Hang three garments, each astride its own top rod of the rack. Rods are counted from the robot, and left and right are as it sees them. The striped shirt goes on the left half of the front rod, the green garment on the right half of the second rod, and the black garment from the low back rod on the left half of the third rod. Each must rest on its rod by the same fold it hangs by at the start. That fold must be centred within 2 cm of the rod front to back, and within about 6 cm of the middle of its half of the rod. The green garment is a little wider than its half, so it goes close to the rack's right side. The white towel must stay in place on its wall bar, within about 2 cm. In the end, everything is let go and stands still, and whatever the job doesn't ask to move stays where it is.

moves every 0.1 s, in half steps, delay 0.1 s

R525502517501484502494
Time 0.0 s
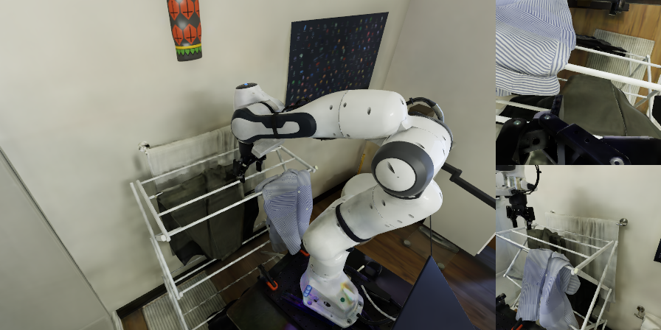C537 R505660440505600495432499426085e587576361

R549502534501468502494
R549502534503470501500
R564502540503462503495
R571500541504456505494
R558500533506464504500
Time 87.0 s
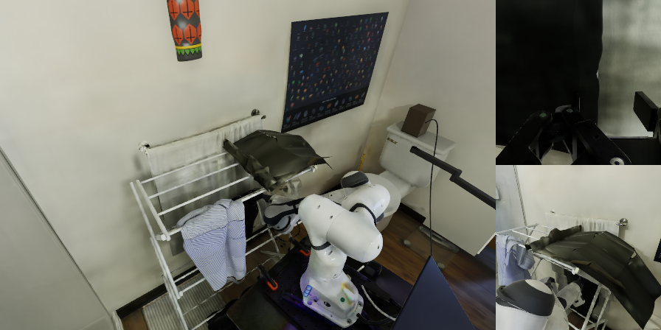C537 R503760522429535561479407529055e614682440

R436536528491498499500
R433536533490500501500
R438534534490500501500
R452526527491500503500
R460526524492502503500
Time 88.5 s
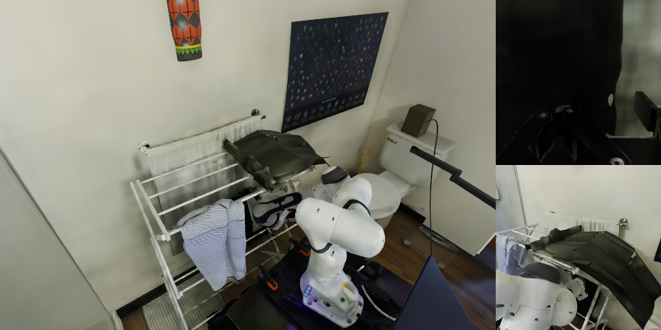C537 R490767531429541558474409532053e599682449

R476510504493500504460
R478506503495500504460
R480508503495498504467
R482510502494498502470
R482510502496498501471
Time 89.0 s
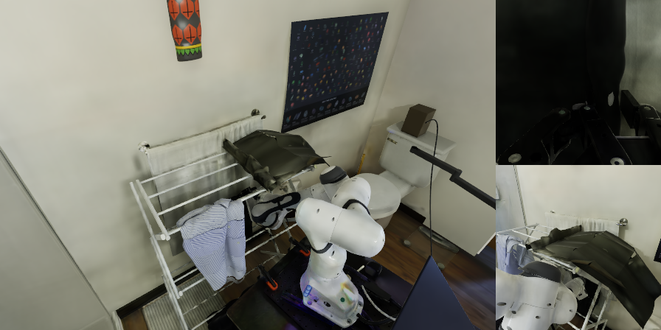C537 R490768532430541558475409534029e597682450

R482510502496498501471
R482510502
R484510501
R483510499
R483510499
R483510499
R484510501
R483510499
R484510501
R484510501
R483510499
R483510499
R483510499
R488508496
R493504492499498503490
R498502488
R501500485
R503498484
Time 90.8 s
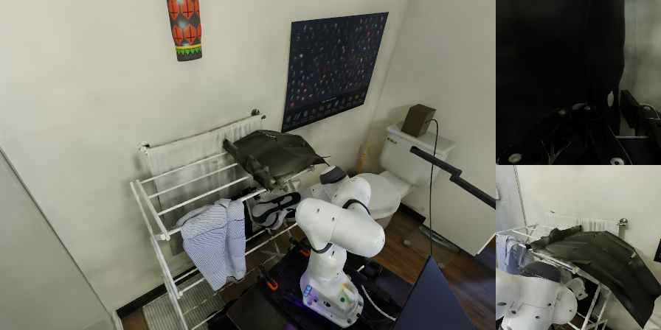C537 R490768532430541558476409534028e598682450

R506496481
R510494480501498504490
R511490482
R511490484
R510490486
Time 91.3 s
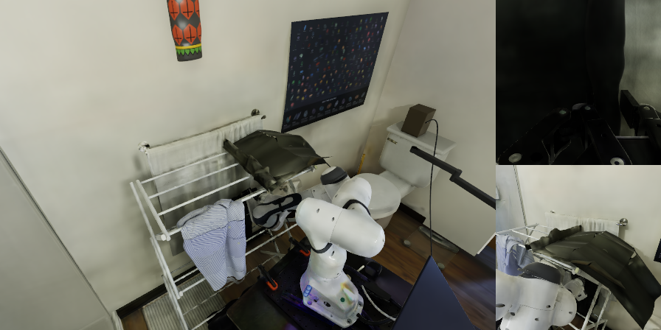C537 R490768530429540558476409534028e598683449

R507490489
R508490491
R508490491
R506492494
R505494496
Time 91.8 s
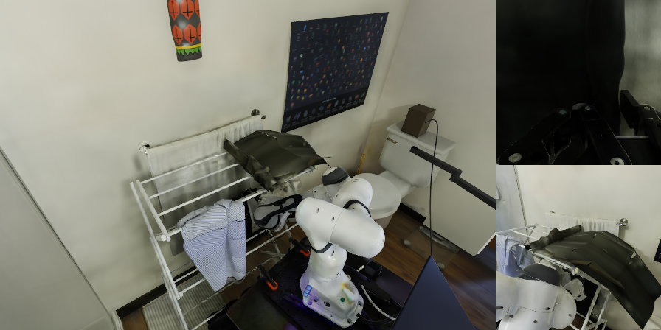C537 R491767529428539558477409534028e599683448

R506494498
R506496500
R504496501
R508490497
R511482496
R515480493502500499490
R521478493
R522480497504500499490
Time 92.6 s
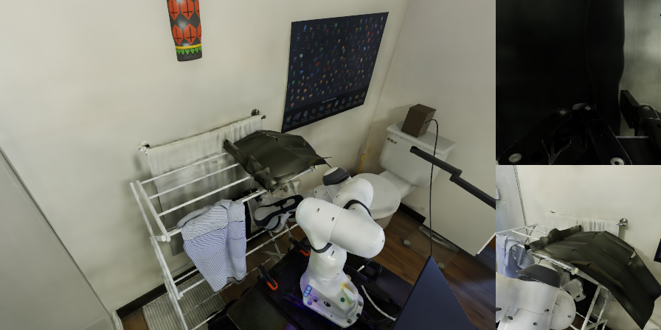C537 R491766527428538558479408534028e601683448

R525480498506498498490
R527480497508498497490
R525482500508500497490
R522486501505500496490
R518488504505500496490
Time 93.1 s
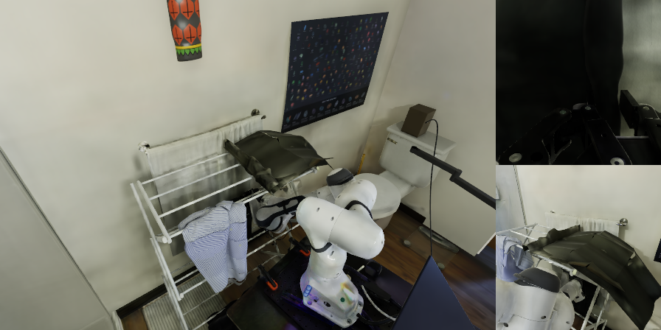C537 R493765525427537558480408533028e604683446

R516490509
R514492510
R513492513
R513492513
R513492513
R513492513
R519490513
R527490512
R527490512
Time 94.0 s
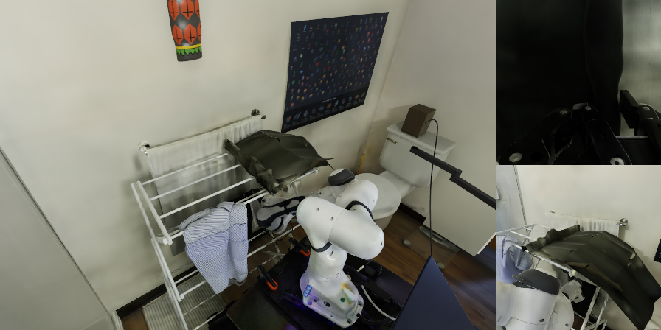C537 R493764525427537558480408533027e605683446

R532488513
R536490513
R536490513503500495490
R539492514503500495490
R544492517504500494490
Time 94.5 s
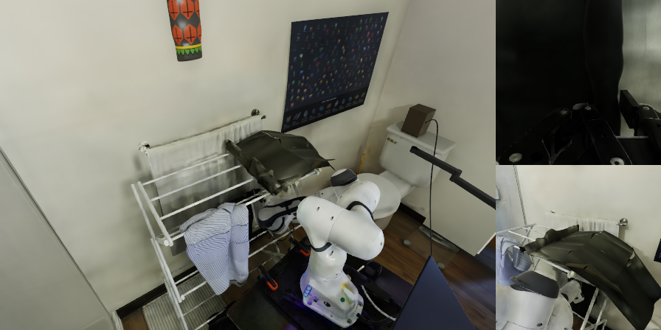C537 R495763524427536558481408533027e607683445

R544494519504500492490
R542494519504500492490
R539496521504500492490
R535498522504500492490
R535498522504500492490
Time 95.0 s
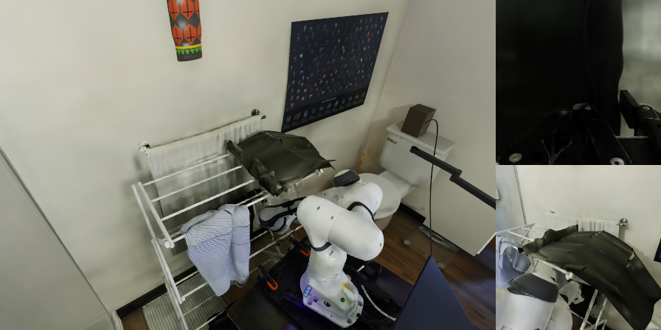C537 R496762523427536558481408533027e609683444

R533498523504500492490
R533498523504500492490
R533498523504500492490
R533498523504500492490
R531498523501500491490
R530498521498500488490
R529498522496500487490
R526498521493500485490
R526496521494498483490
R526496521495496479490
R526494521496492476490
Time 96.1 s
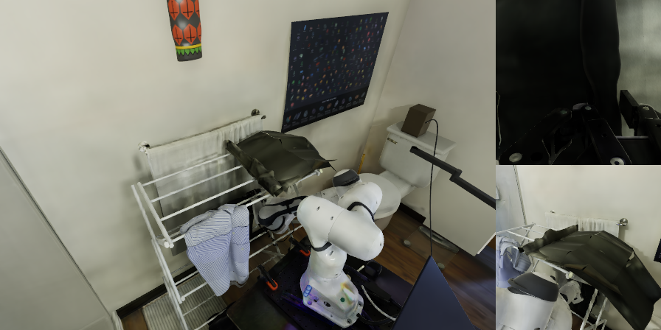C537 R495763523427537558485409539027e608683444

R530492521497490472490
R542486530501490472490
R556480542505492471490e506400530
R571476554509492470490
R575474559509492472490
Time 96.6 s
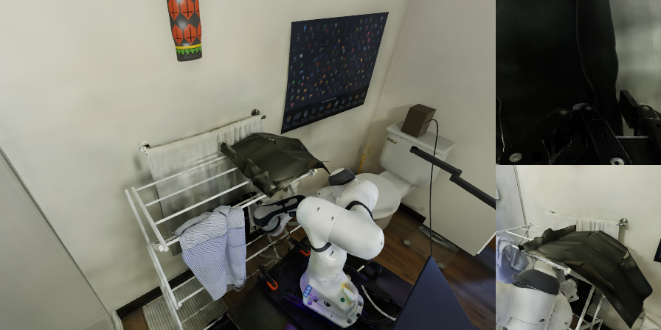C537 R489766518426540555485411544027e605683446

R577474560509492472490
R577474560509492472490
R577474560509492472490
R577474560509492472490
R577474560509492472490
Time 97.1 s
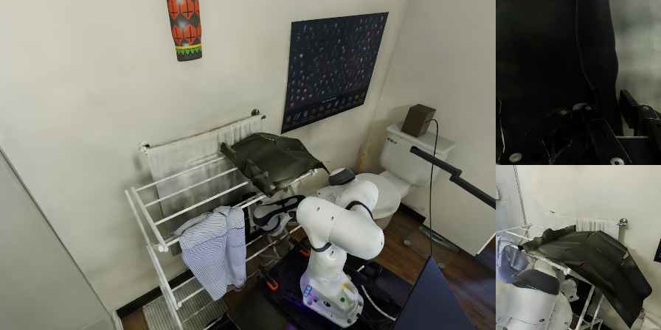C537 R489766518427540555485412544027e605683446

R575474559514492472490
R572474558516494473490
R570476559520494477490
R568476557522494478490
R565476556523496480490
R561478555524498483490
R558480554525500485490
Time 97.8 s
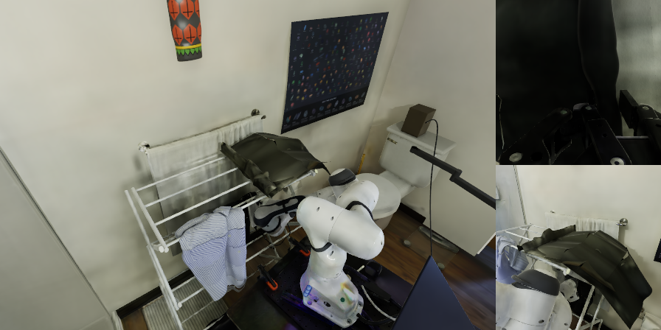C537 R489765517426539555483410541027e606683445

R554482554523500488490
R543486545518502492490
R525492532513500494490
R513494525509500495490
R508496523507500496490
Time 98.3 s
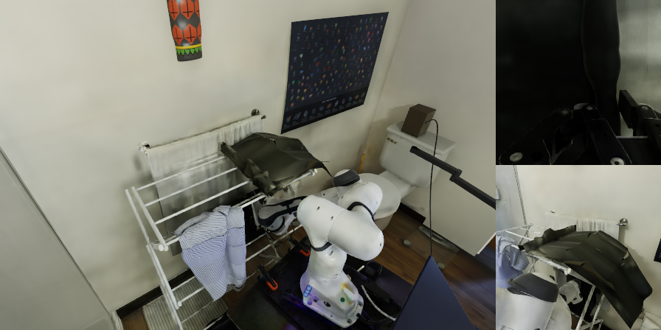C537 R495763521427537558480408534026e609683444

R505496521507500496490
R505496520505500496490
R504496518
R503496516
R501496515
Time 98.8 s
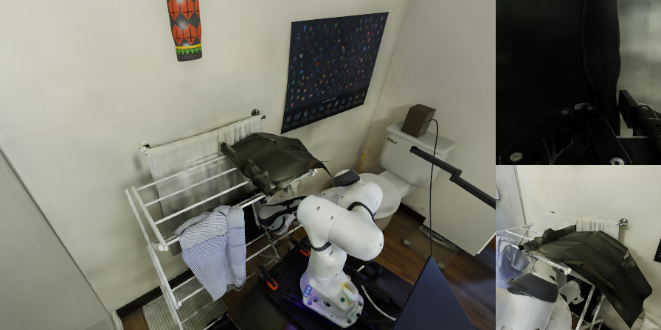C537 R496764522428537558478408532025e609683444

R500494513
R497494509
R493492504
R492494501
R493494498
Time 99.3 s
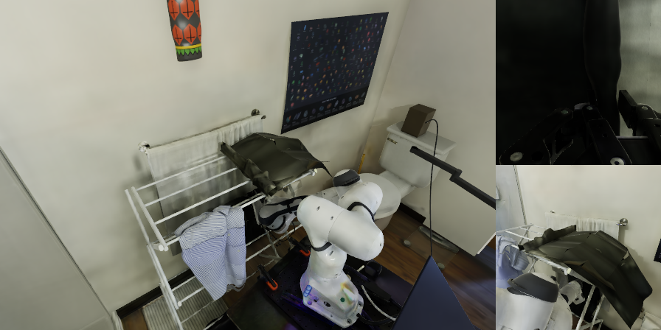C537 R497764524428537559477408531025e609683444

R493496498
R493496498
R493496498
R493496498
R493496498
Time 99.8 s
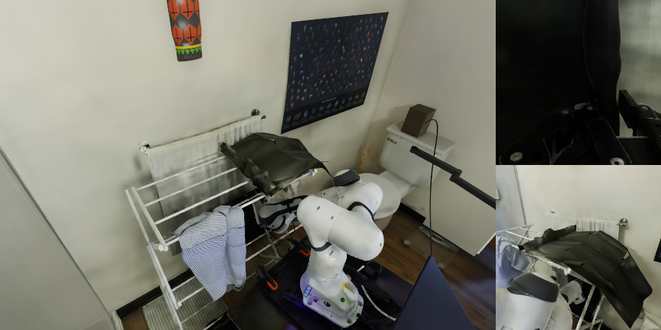C537 R497763524428537559478408531025e609683444

R494496496
R494498496
R494498496
R494498496
R494498496
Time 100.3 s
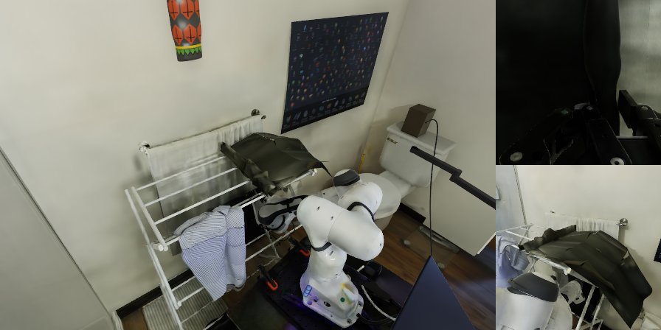C537 R497763524428537559478408531025e609683444

R496498495
R496498495
R496498495
R496498495
R497498497
